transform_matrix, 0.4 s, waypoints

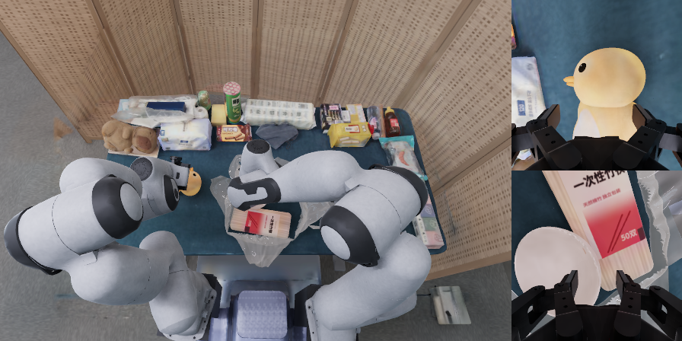R 331 84 86, -16 9 -98, -87 46 18, 46. L 400 355 102, 38 -6 -92, -92 5 -38, 85. Camera -83 35 1160, 46 2 -89, 9 -100 2
right matrix: -0.469 -0.868 -0.162 0.331 -0.883 0.461 0.088 0.084 -0.001 0.184 -0.983 0.086; gripper: 0.046
left matrix: -0.070 -0.922 0.381 0.400 -0.997 0.049 -0.063 0.355 0.039 -0.384 -0.922 0.102; gripper: 0.085

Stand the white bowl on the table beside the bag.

right matrix: -0.469 -0.868 -0.161 0.331 -0.883 0.461 0.088 0.086 -0.003 0.184 -0.983 0.079
left matrix: -0.063 -0.926 0.372 0.407 -0.998 0.057 -0.028 0.363 0.005 -0.373 -0.928 0.198
